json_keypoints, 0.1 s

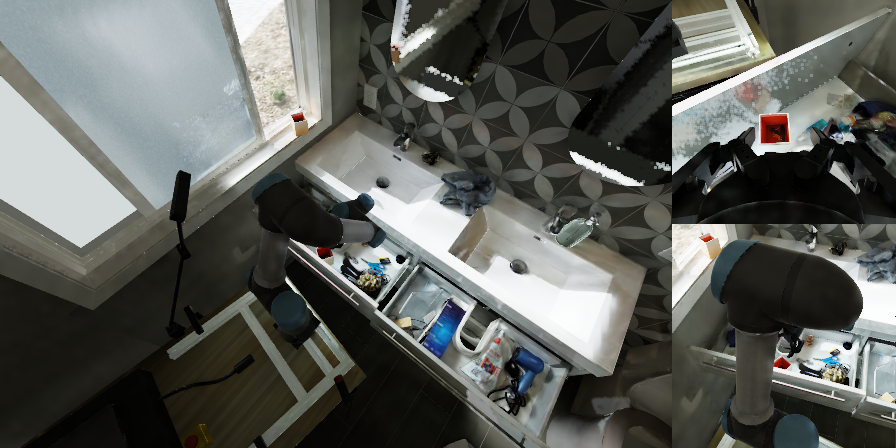R 368 155 -97, -49 31 -81, 54 84 -1, 85. Camera -106 -306 1109, 40 35 -85, 65 -76 -1
{"arm": {"points": [427.1, 117.5, 0.5, 339.3, 111.1, -96.5, 396.2, 199.1, -97.2]}}

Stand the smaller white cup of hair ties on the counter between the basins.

{"arm": {"points": [445.5, 147.3, 49.0, 358.0, 150.2, -48.4, 425.8, 230.3, -50.4]}}
